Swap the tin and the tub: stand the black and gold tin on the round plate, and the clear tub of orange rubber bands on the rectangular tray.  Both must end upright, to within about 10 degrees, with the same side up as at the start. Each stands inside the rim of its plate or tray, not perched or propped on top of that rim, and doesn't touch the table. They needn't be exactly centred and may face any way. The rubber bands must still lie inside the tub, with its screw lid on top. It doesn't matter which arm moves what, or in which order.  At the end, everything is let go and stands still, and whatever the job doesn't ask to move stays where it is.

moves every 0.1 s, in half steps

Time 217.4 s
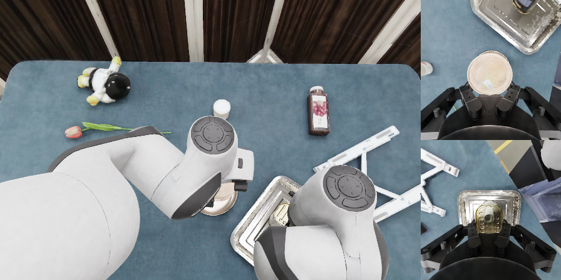C567 R547682272503600496437499422051e547540188 L498688299499600502491502400074e445548231

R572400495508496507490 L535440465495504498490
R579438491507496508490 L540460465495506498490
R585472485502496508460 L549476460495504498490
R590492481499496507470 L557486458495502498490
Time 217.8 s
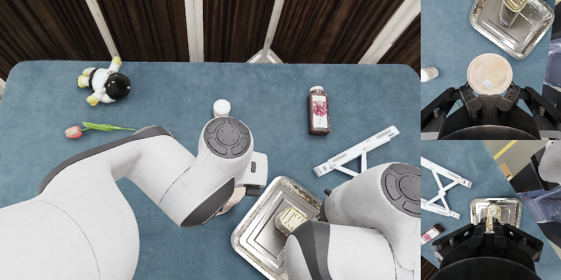C567 R560669271502600500436501423009e546542172 L505680295499600503489503401074e444545224

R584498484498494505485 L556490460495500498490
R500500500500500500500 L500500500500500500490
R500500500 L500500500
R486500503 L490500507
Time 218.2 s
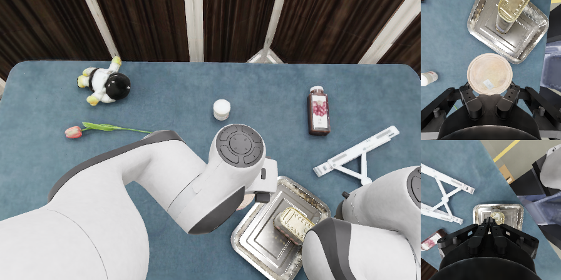C567 R566669270502600499436501424001e546542173 L508679292500600503489503401074e445545223

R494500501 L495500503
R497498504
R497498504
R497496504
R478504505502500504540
